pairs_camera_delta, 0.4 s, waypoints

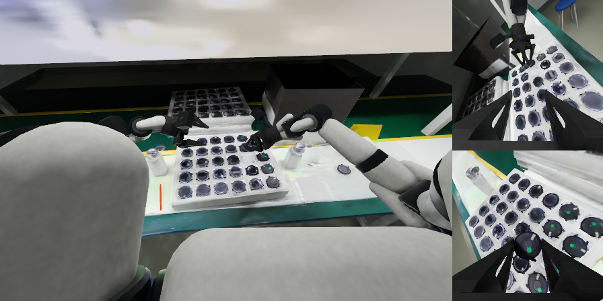R 93 -23 624, -67 30 68, 58 -36 73, 47. L -74 -50 538, 86 21 46, -12 97 -22, 59. Base. Camera 568, 0 -69 -72

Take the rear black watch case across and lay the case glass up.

R: position x=-1 y=-25 z=-41 rotation rx=-7.3 ry=-15.0 rz=+16.3 grip=-5 | L: position x=+32 y=+10 z=-11 rotation rx=+0.7 ry=+7.4 rz=-11.0 grip=+1 | base forward=+0 left=+0 turn_left=+0.0
